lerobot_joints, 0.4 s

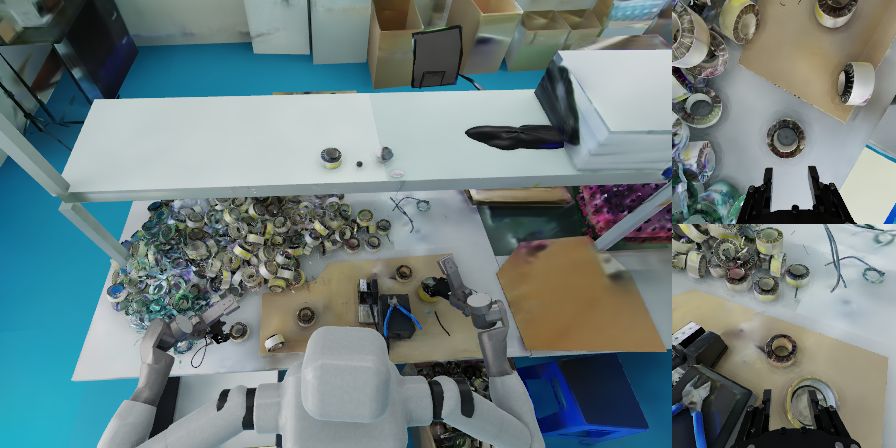R joints -28 50 30 -125 36 56 28, 398 -335 153, 65 30 -70, 42 -91 -1, 39. L joints 77 63 -69 -129 -21 37 -62, 268 367 126, 26 -29 -92, -84 -54 -6, 38. Camera -93 30 1307, 54 -3 -84, -4 -100 1
{"right_j1.pos": -27.8, "right_j2.pos": 50.4, "right_j3.pos": 30.2, "right_j4.pos": -124.7, "right_j5.pos": 36.4, "right_j6.pos": 55.9, "right_j7.pos": 28.1, "right_grip.pos": 56, "left_j1.pos": 76.9, "left_j2.pos": 62.6, "left_j3.pos": -68.6, "left_j4.pos": -128.6, "left_j5.pos": -20.7, "left_j6.pos": 36.9, "left_j7.pos": -61.7, "left_grip.pos": 54}

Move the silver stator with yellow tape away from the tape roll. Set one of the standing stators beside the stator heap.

{"right_j1.pos": 30.8, "right_j2.pos": 65.4, "right_j3.pos": -32.2, "right_j4.pos": -106.3, "right_j5.pos": 78.2, "right_j6.pos": 68.3, "right_j7.pos": -10.2, "right_grip.pos": 54, "left_j1.pos": 73.4, "left_j2.pos": 79.1, "left_j3.pos": -57.2, "left_j4.pos": -126.2, "left_j5.pos": -14.3, "left_j6.pos": 41.5, "left_j7.pos": -62.8, "left_grip.pos": 54}
